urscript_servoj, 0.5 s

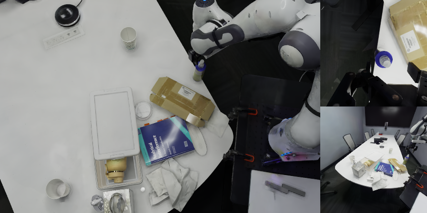R joints -40 21 1 -127 2 138 7, 386 -308 213, -14 16 -98, 75 66 0, 76. Camera 486 355 1483, 5 -31 -95, -99 -15 0
servoj([-0.7056, 0.3660, 0.0135, -2.2206, 0.0302, 2.4045, 0.1152])
rq_move(34)

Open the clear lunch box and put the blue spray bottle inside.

servoj([-0.7037, 0.5215, 0.0122, -2.1854, 0.0267, 2.5259, 0.1154])
